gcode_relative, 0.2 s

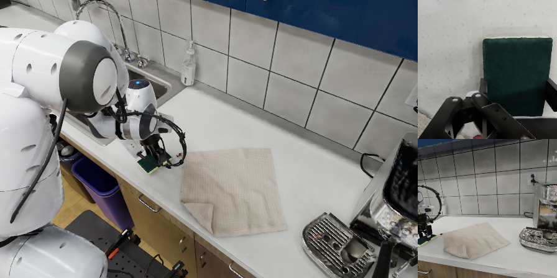R 456 188 14, 0 0 -100, 23 97 0, 66. Camera 2 -362 832, 58 39 -72, 56 -83 0

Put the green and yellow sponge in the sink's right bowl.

G91 G1 X-0.2 Y0.2 Z1.0 A0.0 B0.0 C0.0 S25.3
